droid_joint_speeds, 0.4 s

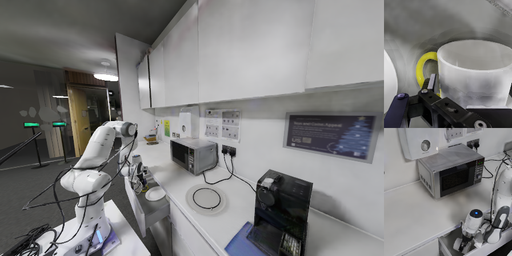R joints 24 29 7 -142 -23 179 34, 398 287 -159, 11 11 -99, -31 95 7, 87. Camera -68 -763 562, 76 63 -14, 64 -77 -1

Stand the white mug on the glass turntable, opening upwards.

[-0.01, 0.00, 0.00, 0.01, -0.03, 0.00, 0.02, 0.00]
